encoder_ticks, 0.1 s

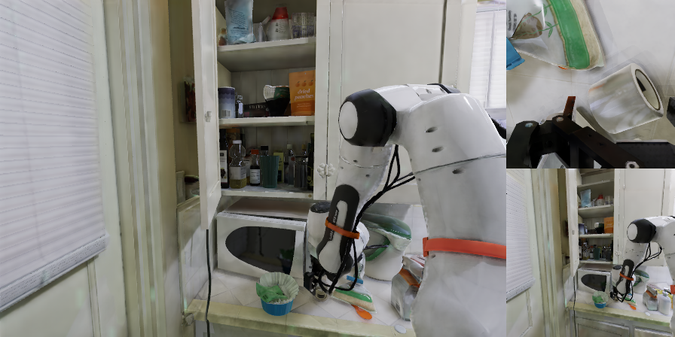R joints -12 19 -14 -138 -39 175 11, 503 -219 40, 21 -26 -94, -1 96 -27, 84. Camera -78 423 561, 85 -52 -11, -52 -85 0
1910,2265,1893,472,1600,4034,2179,84

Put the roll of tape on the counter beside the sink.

1937,2299,1866,488,1581,4056,2208,85
